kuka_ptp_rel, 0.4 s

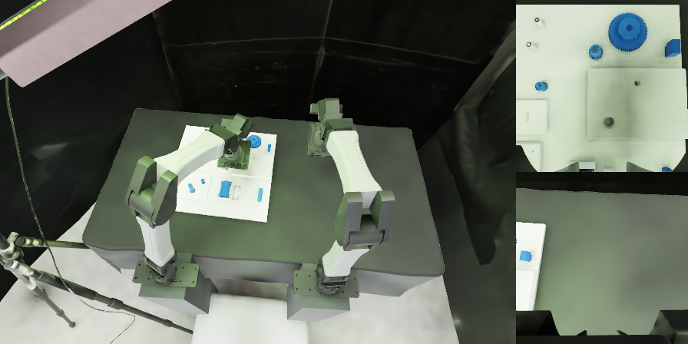R joints 7 95 85 -49 3 5, 378 -212 151, 50 0 -86, 0 -100 0, 32. L joints -30 106 84 -46 -10 -24, 348 64 82, 40 -3 -91, -7 -100 0, 51. Camera -170 -43 932, 52 3 -86, 6 -100 1

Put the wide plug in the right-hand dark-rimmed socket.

R: GRIP(31.9)
L: PTP_REL {A1 -1.93, A2 8.14, A3 10.19, A4 2.83, A5 -3.28, A6 -0.01}
L: GRIP(50.8)
